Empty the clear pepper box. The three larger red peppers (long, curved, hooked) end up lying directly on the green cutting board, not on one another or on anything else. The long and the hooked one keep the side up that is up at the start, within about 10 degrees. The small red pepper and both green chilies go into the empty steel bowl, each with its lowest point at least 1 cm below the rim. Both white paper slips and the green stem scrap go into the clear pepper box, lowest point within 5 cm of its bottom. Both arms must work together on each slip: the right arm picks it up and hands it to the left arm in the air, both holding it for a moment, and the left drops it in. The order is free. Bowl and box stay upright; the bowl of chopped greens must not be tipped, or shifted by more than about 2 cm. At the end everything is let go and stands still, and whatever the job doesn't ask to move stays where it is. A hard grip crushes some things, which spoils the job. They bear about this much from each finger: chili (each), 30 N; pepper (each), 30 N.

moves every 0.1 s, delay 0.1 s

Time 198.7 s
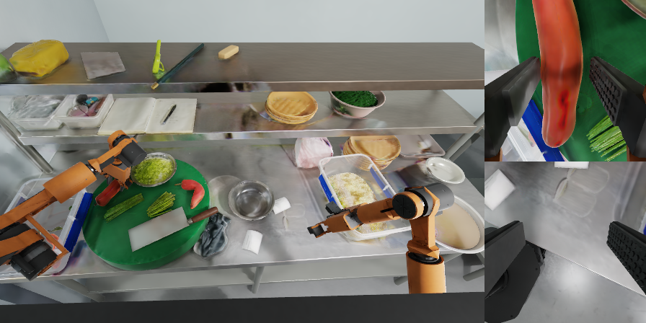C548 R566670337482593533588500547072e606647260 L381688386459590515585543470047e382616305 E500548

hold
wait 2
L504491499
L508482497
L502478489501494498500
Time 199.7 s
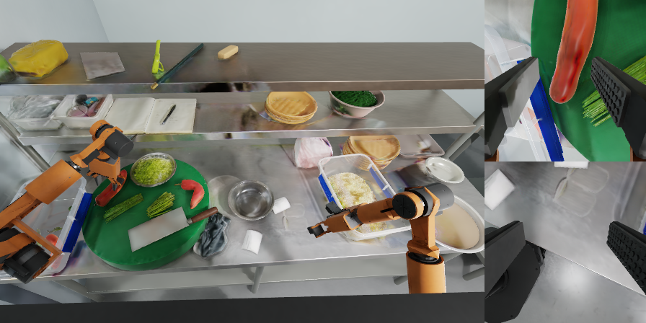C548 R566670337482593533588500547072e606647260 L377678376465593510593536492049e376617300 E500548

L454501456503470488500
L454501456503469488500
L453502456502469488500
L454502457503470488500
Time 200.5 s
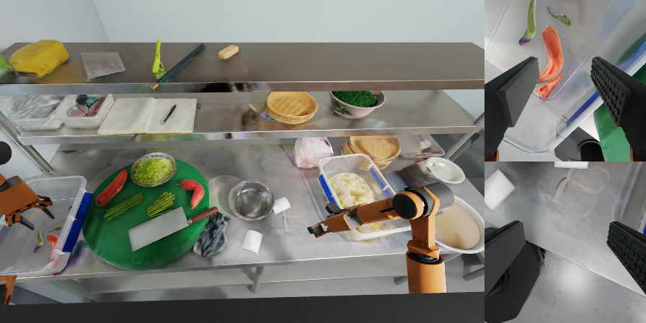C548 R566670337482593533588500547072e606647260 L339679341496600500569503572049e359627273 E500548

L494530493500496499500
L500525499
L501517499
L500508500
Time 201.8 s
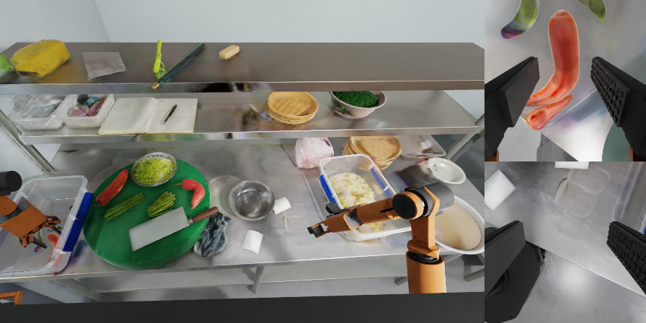C548 R566670337482593533588500547072e606647260 L337704338499600501562500579049e363633266 E500548

L500513500
L500510500
L500506500
L501502500
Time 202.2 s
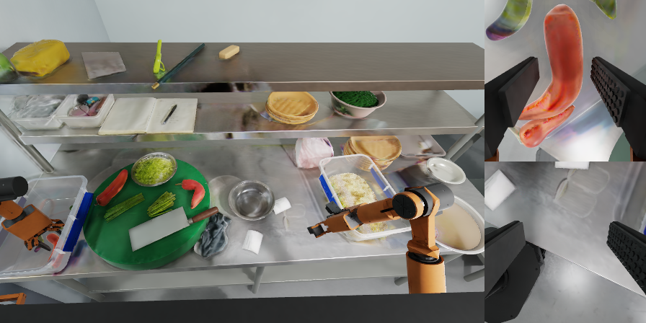C548 R566670337482593533588500547072e606647260 L337709338499600501561500579049e364633266 E500548

hold
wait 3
L500500500500500500495
L500500500500500500495
L500501500500500500491
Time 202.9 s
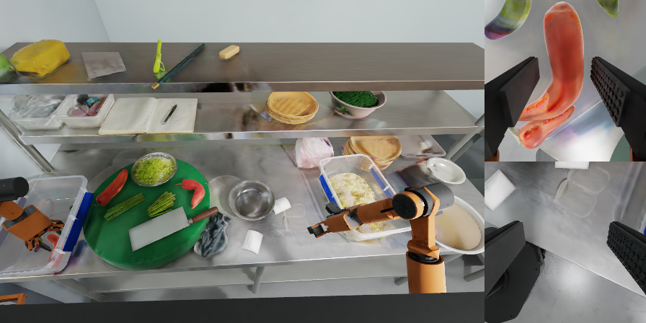C548 R566670337482593533588500547072e606647260 L338710338499600501562500579047e364633265 E500548

L500501500500500500491
L500500500500500500491
L500500500500500500491
L500501500500500500491
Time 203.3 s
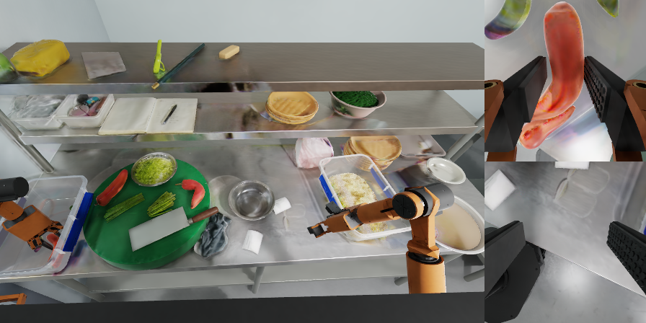C548 R566670337482593533588500547072e606647260 L338710338499600501562500579033e364633265 E500548

L500501500500500500491
L500500500500500500491
L500500500500500500491
L500501500500500500491
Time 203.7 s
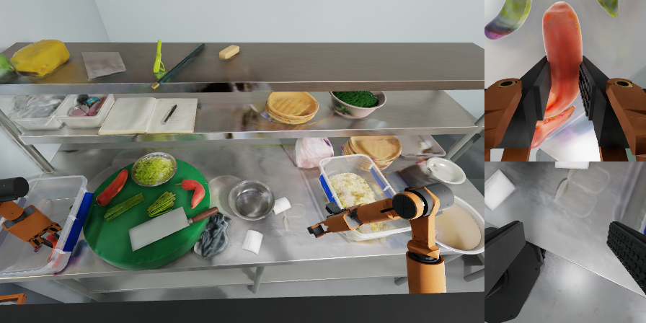C548 R566670337482593533588500547072e606647260 L338710338499600501562500579022e364633265 E500548

L500501501500500500495
L500500500500500500495
L500490500500500500495
L500481500500500500505
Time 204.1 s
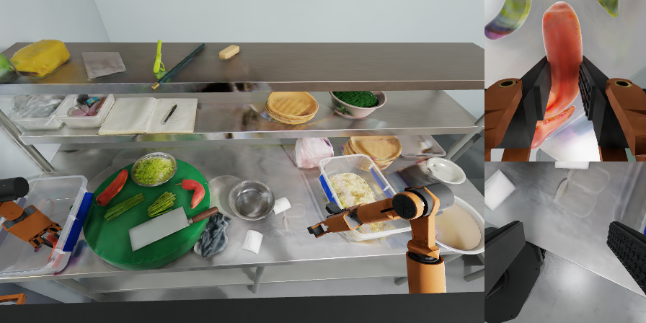C548 R566670337482593533588500547072e606647260 L338709338499600500562500579022e364633266 E500548

L502467501
L505457501
L515450501501497500500
L524447501500495500500
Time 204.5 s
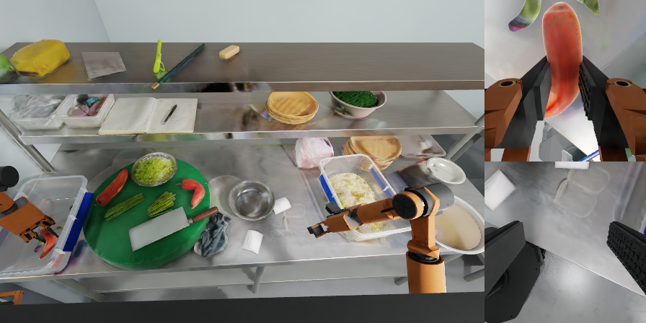C548 R566670337482593533588500547072e606647260 L340694337499600500561501579022e364632267 E500548

L537454501500494500500
L546462502501492500500
L555473501500491499500
L559481501500490499500
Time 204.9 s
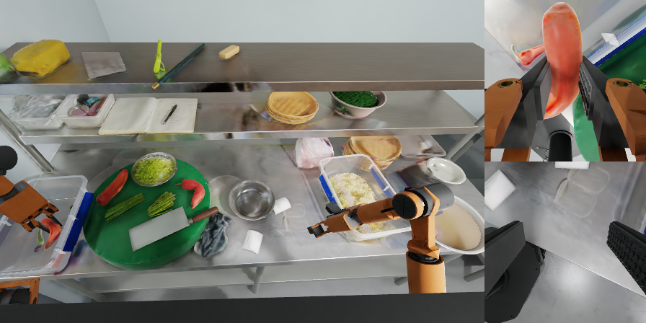C548 R566670337482593533588500547072e606647260 L359675337500600500550500587022e374634274 E500548

L561490502500489500500
L562496501500489500500
L553515500500492500500e549513498
L543531500500493500500e543515487
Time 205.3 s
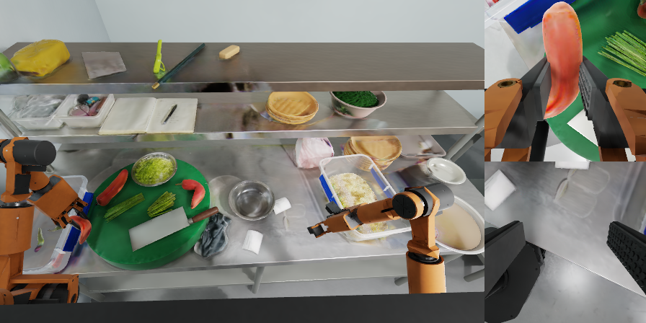C548 R566670337482593533588500547072e606647260 L381673338500600500537500593022e389638278 E500548

L526537499500496500500
L511537500500499500500
L504530499
L501522499
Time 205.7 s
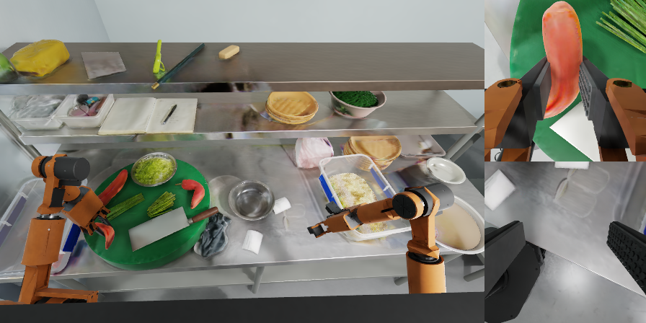C548 R566670337482593533588500547072e606647260 L390687339500600500533500595022e399642273 E500548

L500515500
L500511500
L500506500
hold
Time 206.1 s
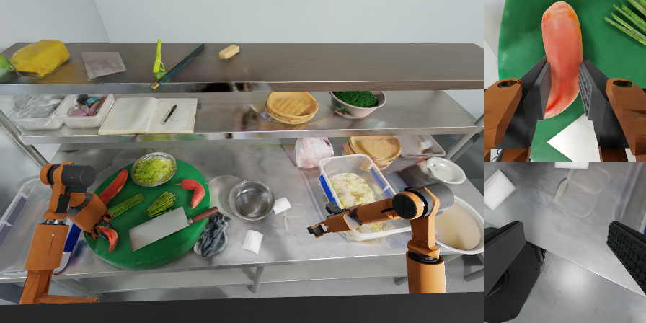C548 R566670337482593533588500547072e606647260 L391693339500600500532500595022e399643270 E500548

hold
hold
L500500500500500500523
L500500500500500500523
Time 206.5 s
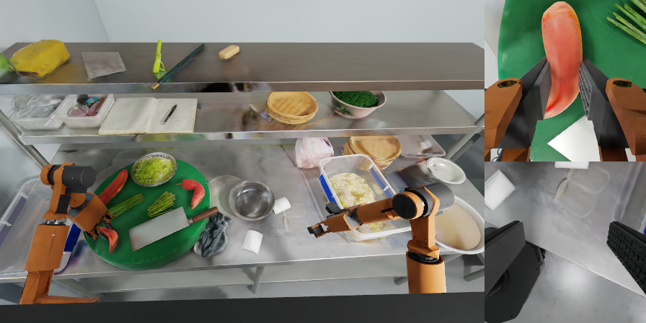C548 R566670337482593533588500547072e606647260 L391693339500600500532500595024e399643270 E500548

L500500500500500500518
hold
hold
hold
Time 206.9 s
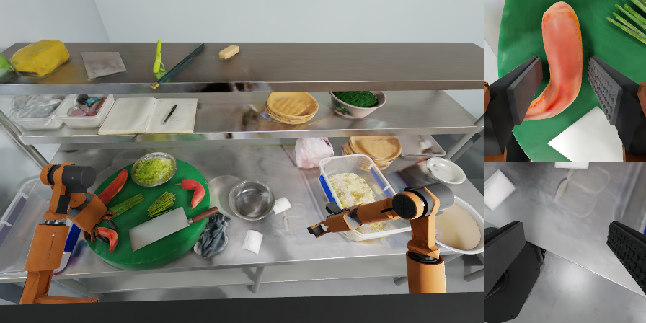C548 R566670337482593533588500547072e606647260 L391693339500600500532500595043e399643270 E500548

hold
L500490500
L500479500
L494466501501502500500
L488458501501503500500
L465471502500510500500
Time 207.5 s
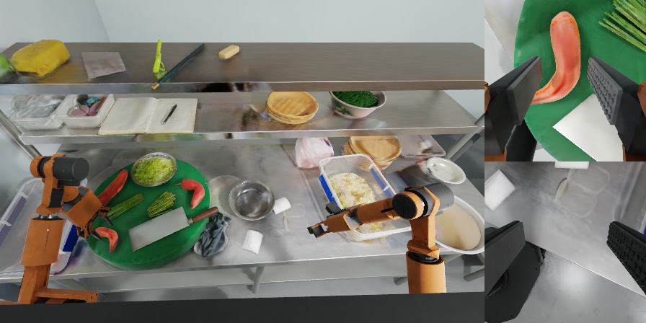C548 R566670337482593533588500547072e606647259 L388680338499600500534500594043e394641274 E500548

L444486502500518500500
L435495500500519500500
L434498501500519500500e452486496
L434499501500519500500e454484495
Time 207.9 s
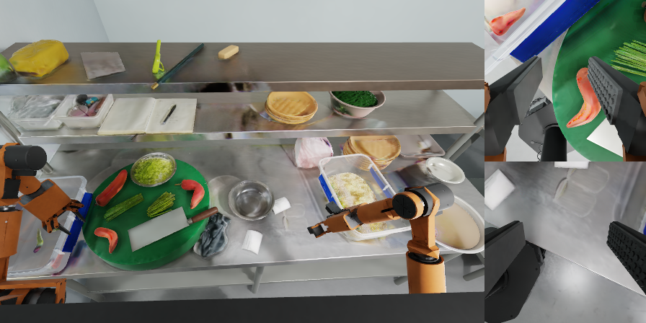C548 R566670337482593533588500547072e606647260 L367677338500600500557500582043e379636275 E500548

L435499501500518500500
L434500500500518500500
L434499500500519500500
L440505501500517501500
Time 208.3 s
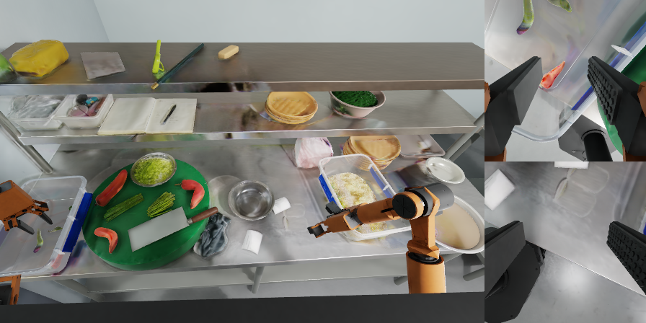C548 R566670337482593533588500547072e606647260 L339677338500600500579500561043e360628272 E500548

L447512501500514501500
L471523500500507500500
L490531499
L500526499
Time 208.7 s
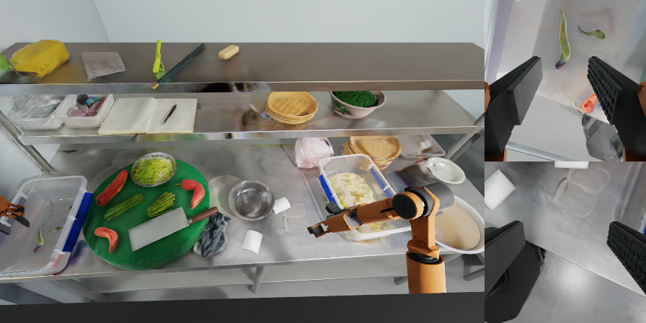C548 R566670337482593533588500547072e606647260 L321683339499600501587500549043e350621269 E500548

L500518499
L500509500
L500503500
hold
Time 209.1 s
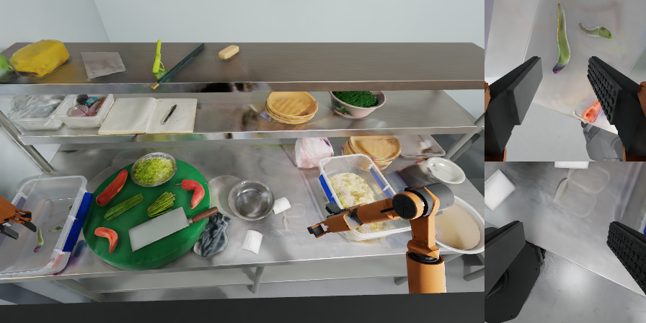C548 R566670337482593533588500547072e606647260 L322689338500600501587500549043e351623268 E500548

hold
L500516499500502500493
L499533499500502500493
L500537498500501500494
L500533499
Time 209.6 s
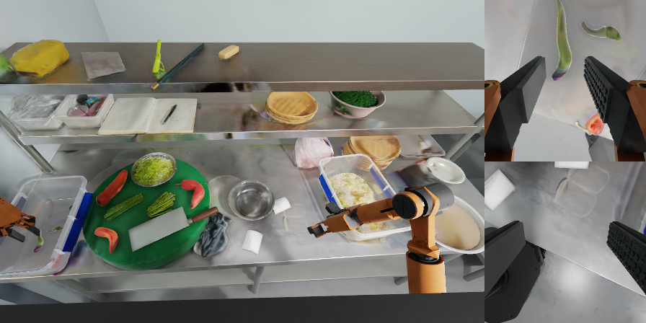C548 R566670337482593533588500547072e606647260 L322698338500600502588500547036e352624268 E500548

L500526499
L500519500
L500513500
L501510500
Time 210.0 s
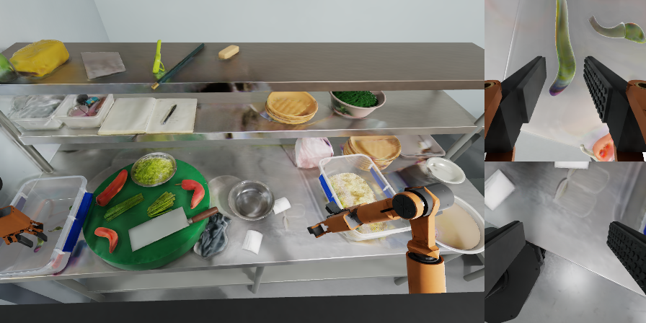C548 R566670337482593533588500547072e606647260 L321708338500600501588500547036e354626267 E500548

L500505500
hold
hold
hold
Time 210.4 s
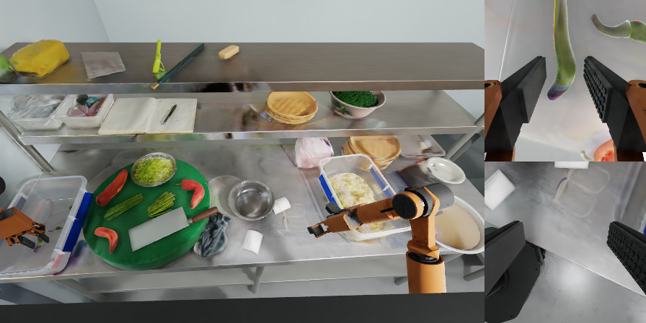C548 R566670337482593533588500547072e606647260 L322710338500600501588500547036e354626267 E500548

L500501500500500500495
L500501500500500500495
L500500500500500500493
L500500500500500500493
L500501500500500500493
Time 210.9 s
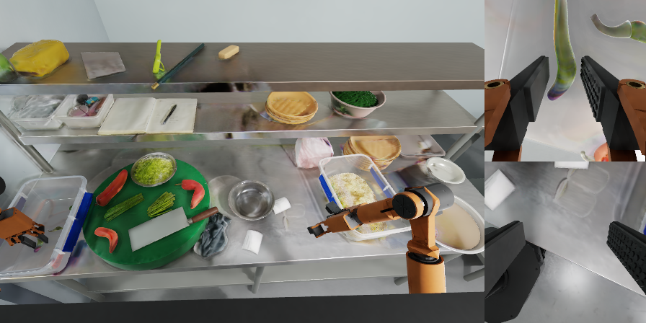C548 R566670337482593533588500547072e606647260 L322710338500600501588500547028e354626267 E500548

L500501500500500500493
L500500500500500500493
L500500500500500500493
L500501500500500500493
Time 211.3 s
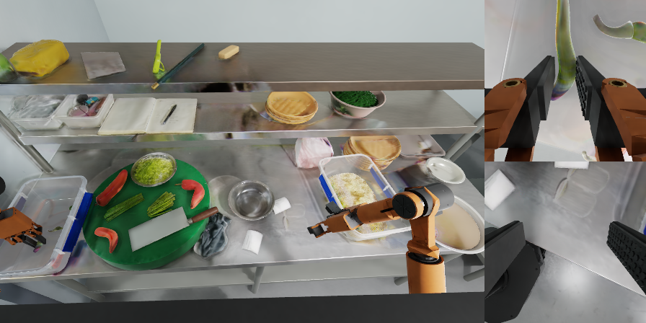C548 R566670337482593533588500547072e606647260 L321710338499600501588500547018e354626267 E500548

L500501500500500500494
L500500500500500500495
hold
hold
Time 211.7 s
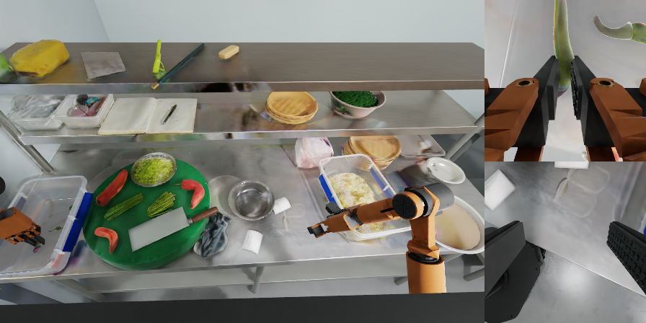C548 R566670337482593533588500547072e606647260 L321710338499600501588500547010e354626267 E500548

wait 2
L500490500
L501479500
L504465501
L505454501
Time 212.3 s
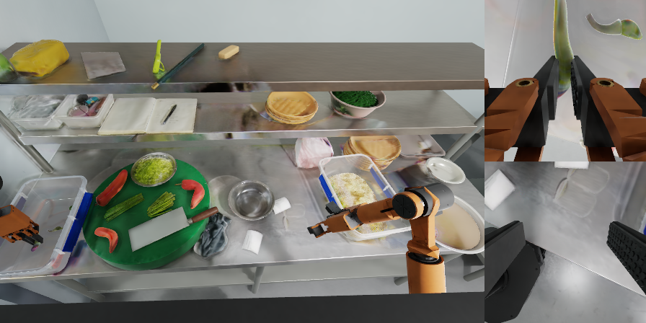C548 R566670337482593533588500547072e606647260 L322704338499600501589500546010e354625267 E500548

L518449504501499499500
L531448506502498498500
L545461508502498497500
L555474510503497496500
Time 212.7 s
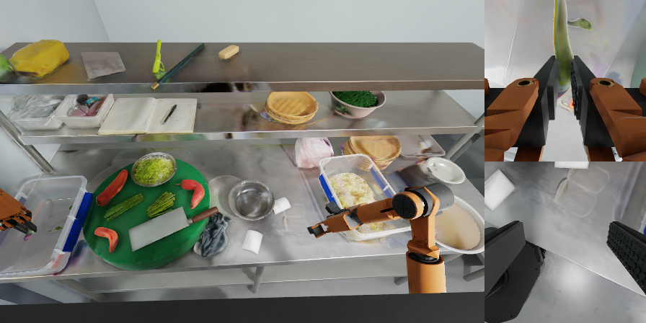C548 R566670337482593533588500547072e606647260 L331683339501600503587498548010e354625269 E500548

L562487511504497496500
L564496511504497496500
L565500511503498496500
L564501511503498496500
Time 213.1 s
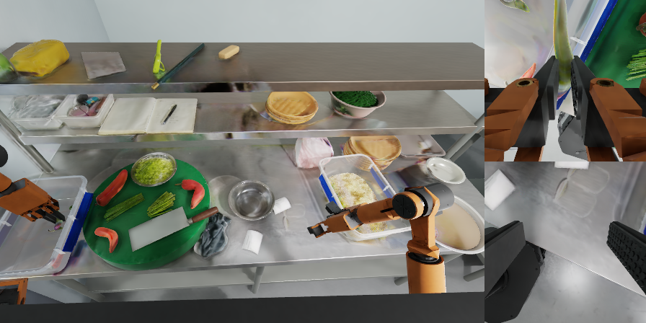C548 R566670337482593533588500547072e606647260 L357677345507599508585490552010e366631272 E500548

L565501511503497496500
L564501511503497496500
L565501511504497496500
L565500511504497496500
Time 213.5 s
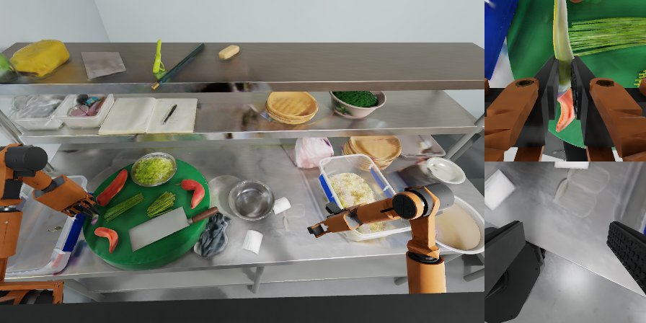C548 R566670337482593533588500547072e606647260 L384678350512598513581483556010e382637275 E500548

L565500511503497495500
L564501511503497495500e548507502
L565501511503497496500e549506500
L566500511504497496500
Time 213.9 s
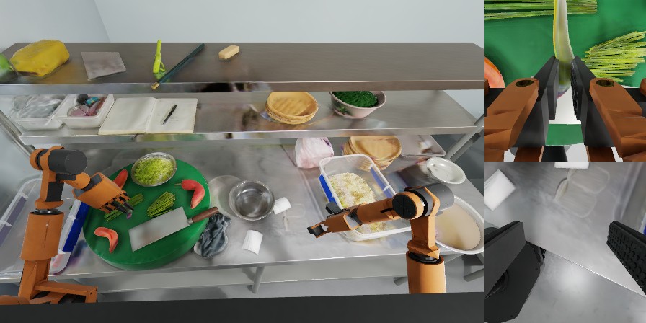C548 R566670337482593533588500547072e606647260 L411678355517597519577475559010e401641276 E500548

L565500511504497496500
L565501510503497496500
L564500511503497496500
L564500511503497496500e519499499
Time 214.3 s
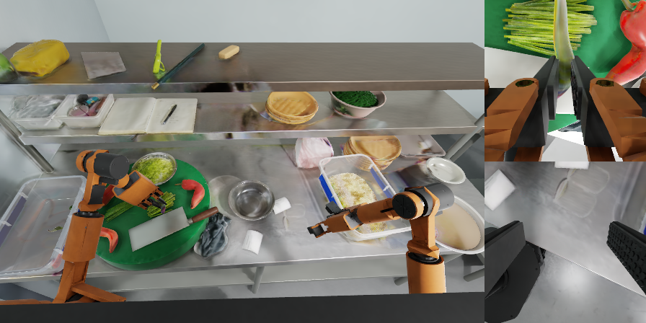C548 R566670337482593533588500547072e606647260 L438678360522594525572467561010e417641275 E500548

L565500511504497496500e513499500
L563501510504497496500
L564501510503497496500
L565500510503497496500e518494505
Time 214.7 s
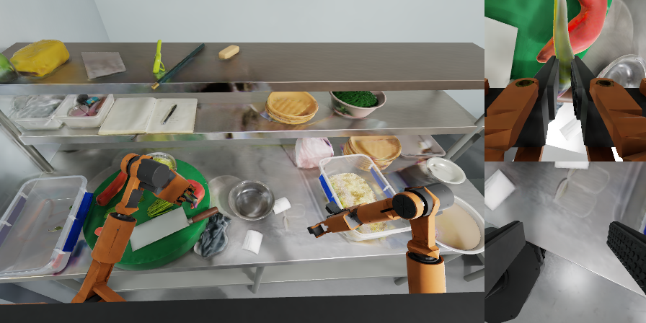C548 R566670337482593533588500547072e606647260 L468678366526591531566459563010e428640276 E500548

L564499511504497496500e512494509
L562501511504498497500
L564503511504497496500
L564506511503497496500e519489510
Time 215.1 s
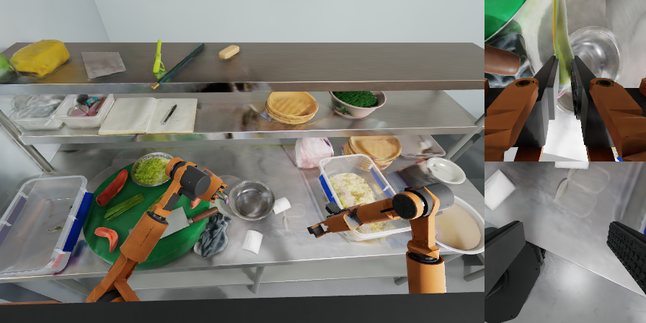C548 R566670337482593533588500547072e606647260 L492679370529588537561453564010e435637277 E500548

L558520512503498497500e508489516
L551531514503498498500
L537541512502498498500
L526544511e499490517
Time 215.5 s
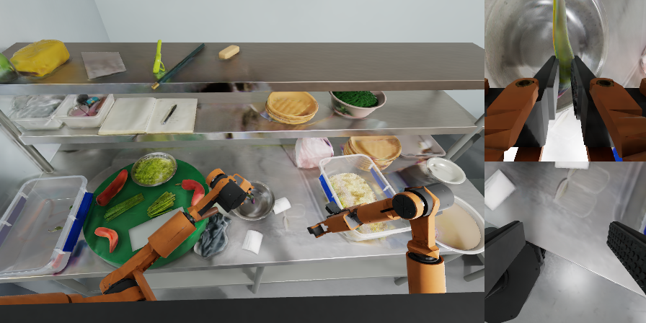C548 R566670337482593533588500547072e606647260 L515689376531586541555448565010e441632282 E500548

L516540508e497491518
L506534507
L503524505
L501517503
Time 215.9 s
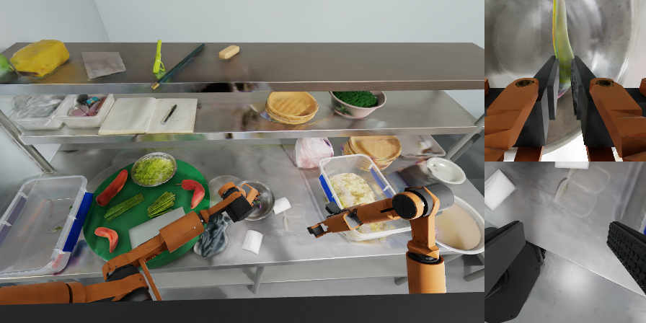C548 R566670337482593533588500547072e606647260 L521707379531585541555448565010e441628288 E500548

L501507502e493497510
L500502500e492498508
hold
hold
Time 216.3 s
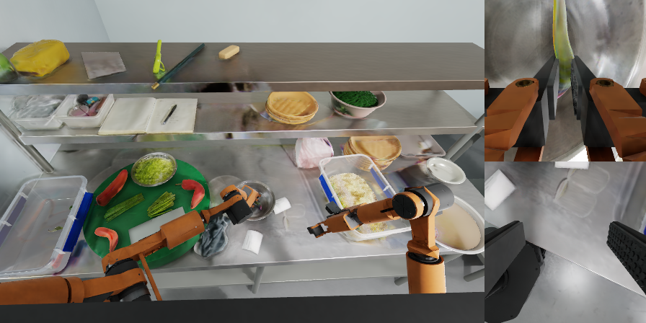C548 R566670337482593533588500547072e606647260 L522707380532585542555447565010e440627290 E500548

hold
L500501500500500500523
L500501500500500500523
L500500500500500500517
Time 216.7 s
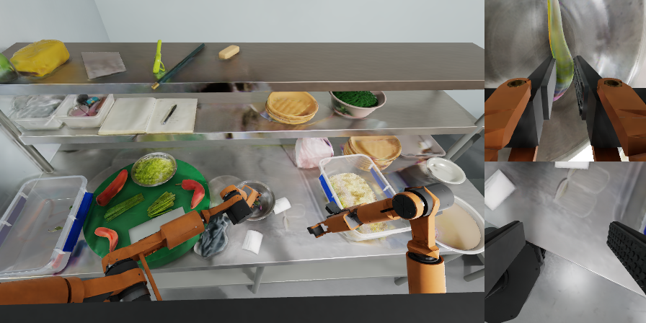C548 R566670337482593533588500547072e606647260 L522707380532585542555447565022e440627290 E500548

hold
hold
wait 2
L496492496
L493482491
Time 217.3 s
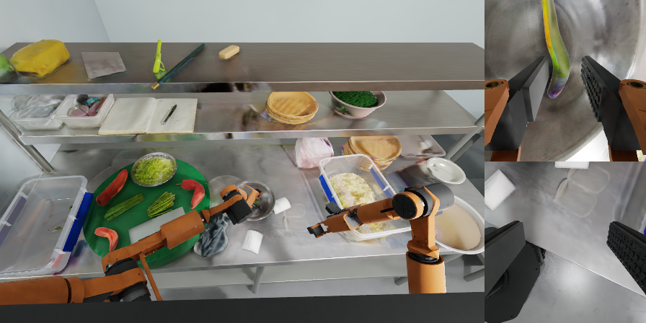C548 R566670337482593533588500547072e606647260 L522706380532585542555447565031e439628290 E500548

L486472485
L480464481500499500500e470514496
L469462478499497500500e466514497
L460460478498497501500
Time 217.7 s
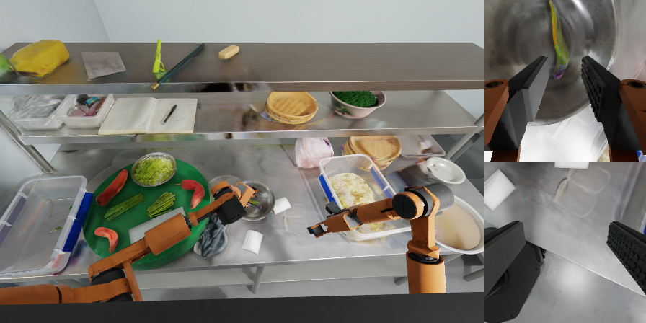C548 R566670337482593533588500547072e606647260 L515693373532585543554447565031e431633287 E500548

L451466480496495501500
L445471483496493500500
L440481487495492501500
L437489490495491501500
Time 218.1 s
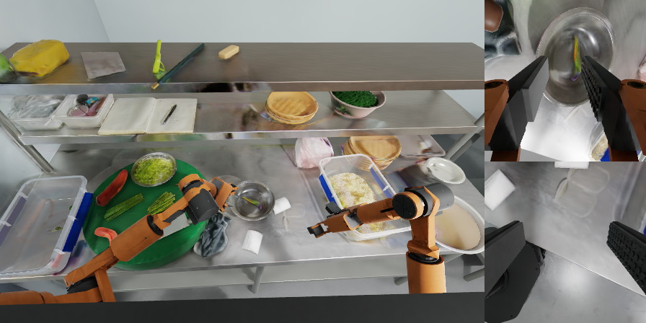C548 R566670337482593533588500547072e606647260 L494679365528587541549451572031e418637285 E500548

L435495494495490501500
L435500495494490501500
L435501496494490501500e477505489
L434501496494490501500e479505488
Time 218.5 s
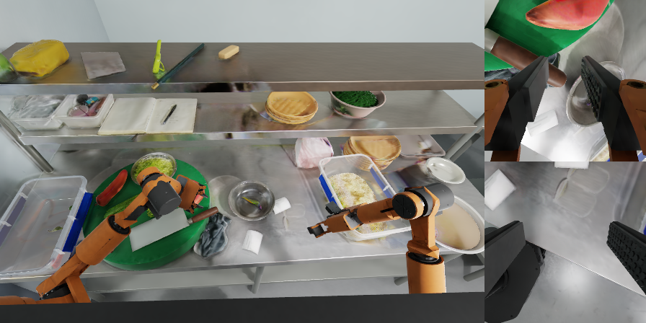C548 R566670337482593533588500547072e606647260 L467676362521591537539458582031e405639281 E500548

L435501496494489501500
L435500496494489501500
L435500496494490501500
L435501496494490501500
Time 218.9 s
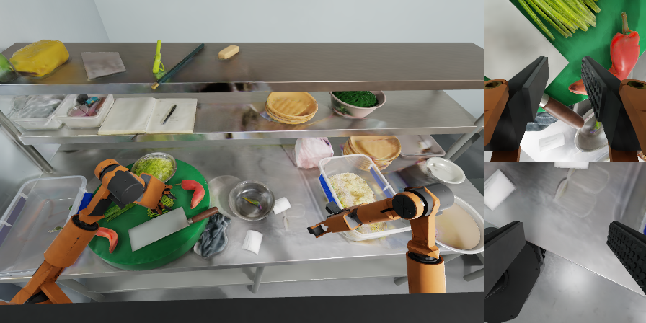C548 R566670337482593533588500547072e606647260 L439677360515594531526466591031e395640277 E500548

L435500497494490501500e480498495
L434500497494490501500e482497495
L435500496494489501500
L435500496495489502500
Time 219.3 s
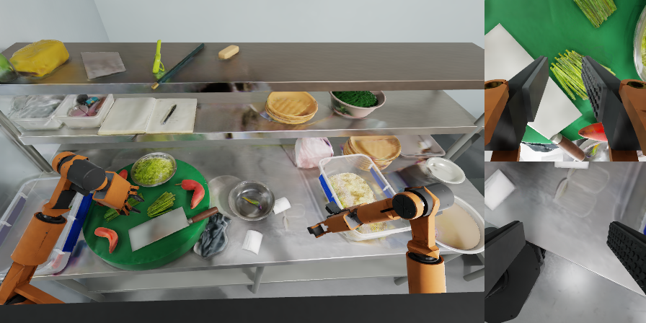C548 R566670337482593533588500547072e606647260 L409677357509597523510476597031e384638275 E500548

L435500496495490501500
L435500496494490501500
L434499497494489501500e481489504
L435499497494490501500e483489505
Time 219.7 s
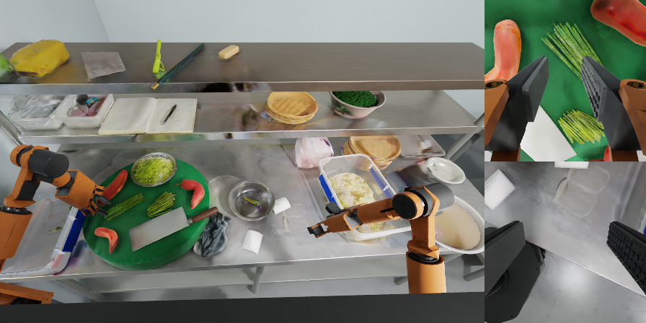C548 R566670337482593533588500547072e606647260 L385677355505598517497483599031e374634275 E500548

L436499496494490501500
L435499497494489501500
L435500497495489501500
L435499497495490501500
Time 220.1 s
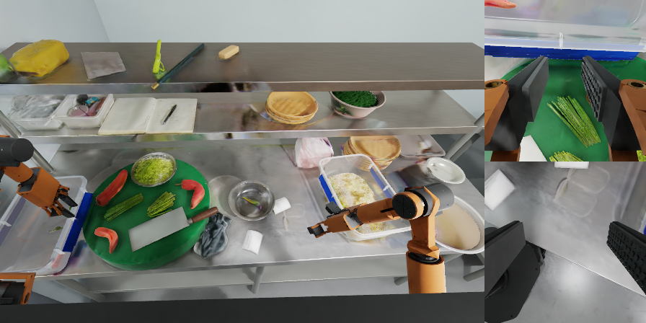C548 R566670337482593533588500547072e606647260 L357677353501600508482493598031e365628278 E500548

L440505497495491501500
L446511497495491501500
L467522498497494501500
L484530500
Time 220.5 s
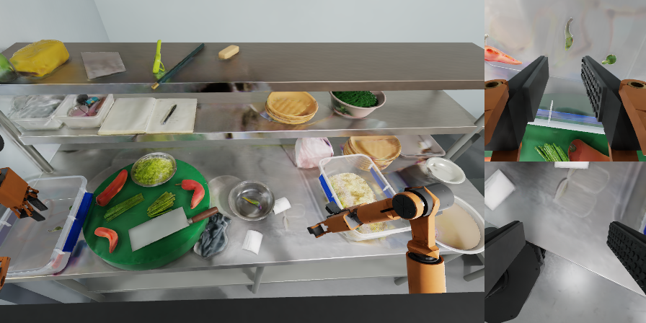C548 R566670337482593533588500547072e606647260 L333681351499600501469499595031e356620280 E500548

L495525500
L499518500e507505501
L500509500e506503502
L500503500
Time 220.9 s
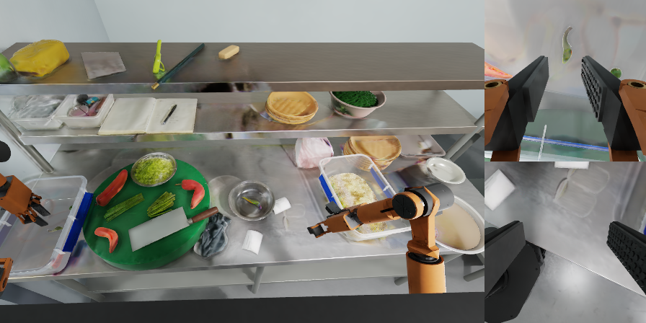C548 R566670337482593533588500547072e606647260 L332690351500600500469500595031e357621279 E500548

hold
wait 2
L499516502
L497533504
L497535502
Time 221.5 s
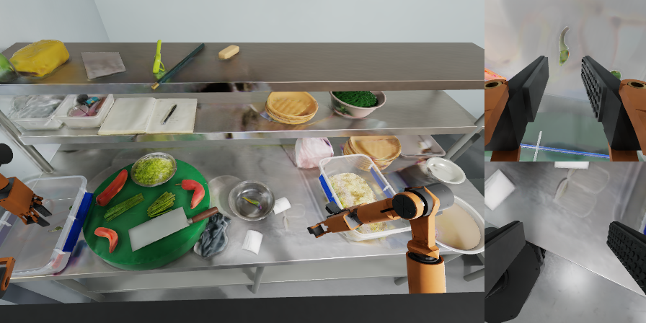C548 R566670337482593533588500547072e606647260 L330694352500600501468499595031e358622280 E500548

L500533500
L500525500
L500519500
L500513500
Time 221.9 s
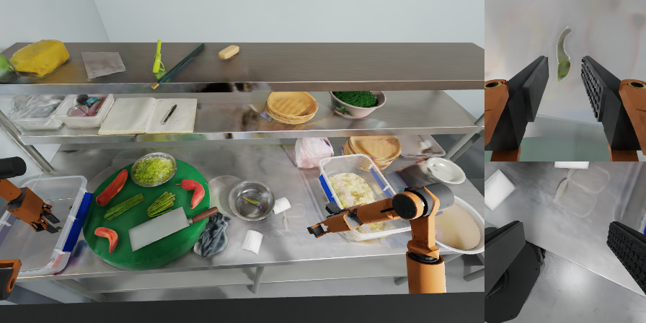C548 R566670337482593533588500547072e606647260 L330707352500600501468499595031e360623280 E500548

L500510500
L500505500
hold
hold
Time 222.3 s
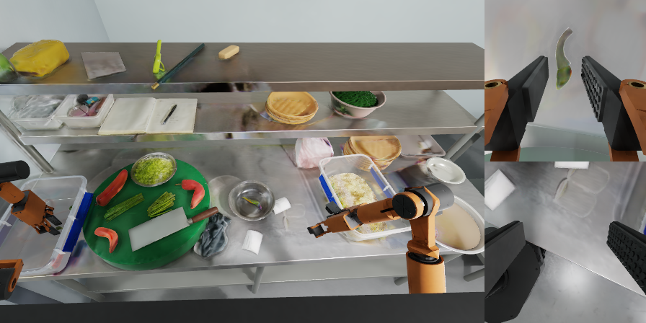C548 R566670337482593533588500547072e606647260 L330710352500600501468499595032e360623280 E500548

hold
L500501500500499500495
L500501500500499500495
L500500500500500500495
L500500501500500500493
